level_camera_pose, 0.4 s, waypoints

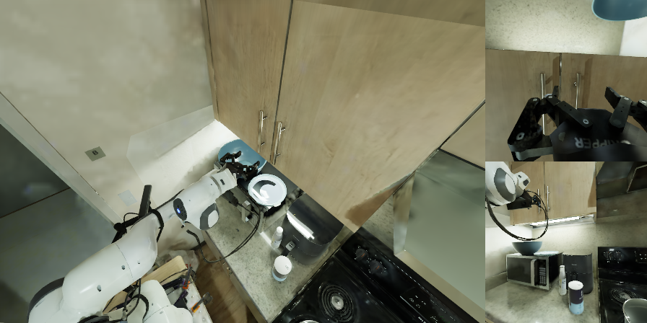R 29 553 550, 64 11 76, -77 2 64, 88. Camera 1208, 0 72 69, 100 0 0
R507638388564511576423502564088

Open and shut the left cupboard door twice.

R508635388564509576423500564088
